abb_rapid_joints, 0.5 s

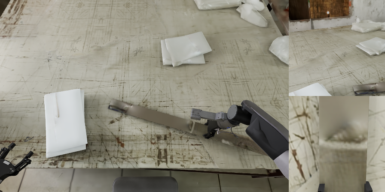R joints 59 66 -78 -92 14 38 60, 408 -309 48, 6 15 -99, 95 -32 1, 55. L joints 50 17 -70 -122 -41 21 -66, 261 428 290, 90 -36 -25, -37 -93 0, 70. Camera 157 5 884, 47 0 -88, 0 -100 0
T_ROB_R: MoveAbsJ [58.7,66.1,-77.6,-92.2,14.2,38.3,59.8], vmax, fine, tool0;
T_ROB_R: g_MoveTo 54.6;
T_ROB_L: MoveAbsJ [49.9,17.1,-70.2,-121.9,-41.1,20.9,-65.8], vmax, fine, tool0;
T_ROB_L: g_MoveTo 70.4;

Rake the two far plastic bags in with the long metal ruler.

T_ROB_R: MoveAbsJ [58.7,66.1,-77.3,-92.6,14.6,38.7,59.8], vmax, fine, tool0;
T_ROB_R: g_MoveTo 13.8;
